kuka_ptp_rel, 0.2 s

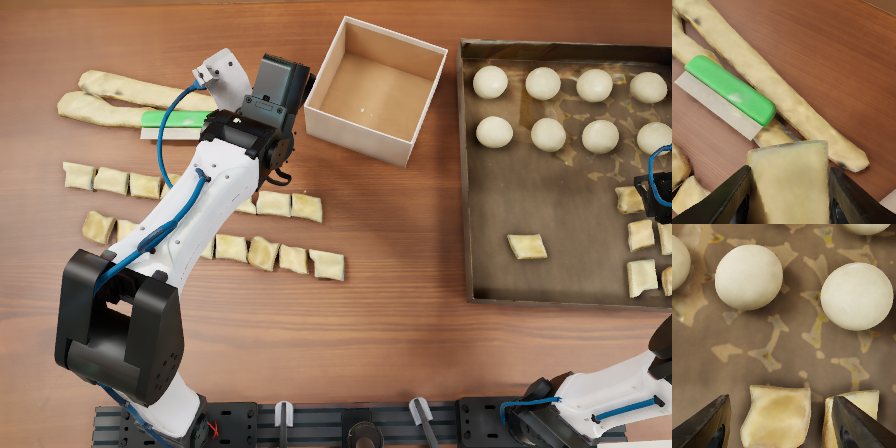R joints -44 104 64 -22 -30 -45, 353 -477 86, 63 8 -77, 13 -99 0, 52. L joints -22 104 78 -33 -36 -46, 444 173 162, 60 38 -70, 55 -84 2, 36. Camera 38 27 919, 29 0 -96, -2 -100 -1

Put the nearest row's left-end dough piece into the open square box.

R: GRIP(53.0)
L: PTP_REL {A1 -1.98, A2 3.51, A3 5.92, A4 -1.99, A5 0.63, A6 1.13}
L: GRIP(34.7)
